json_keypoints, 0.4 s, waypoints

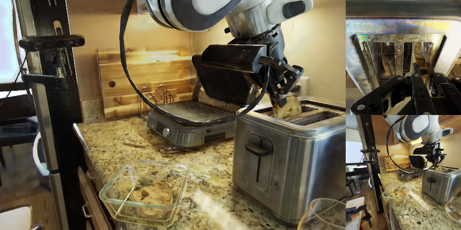R 652 -32 222, 52 1 -86, 0 100 1, 12. Camera 217 -352 345, 46 84 -30, 87 -49 -2
{"arm": {"points": [590.0, -33.5, 324.7, 651.9, -48.1, 221.7, 651.8, -16.1, 222.1]}}

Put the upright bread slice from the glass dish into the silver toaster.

{"arm": {"points": [604.7, -35.4, 311.1, 665.9, -51.0, 207.9, 666.1, -19.8, 208.0]}}
